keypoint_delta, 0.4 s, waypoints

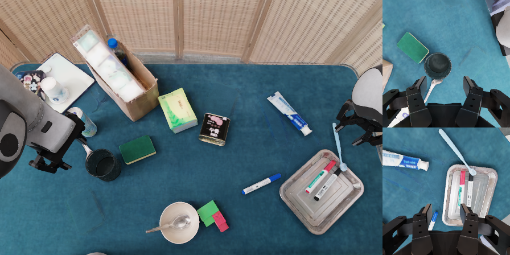R 439 634 228, -4 99 -10, 70 -4 -71, 44. L -274 605 163, 10 99 -9, -41 -4 -91, 58. Camera 865, 2 93 36, 100 -2 0

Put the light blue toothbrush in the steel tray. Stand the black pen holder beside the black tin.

R551538532496499477506500508 L485544505495496498519497468
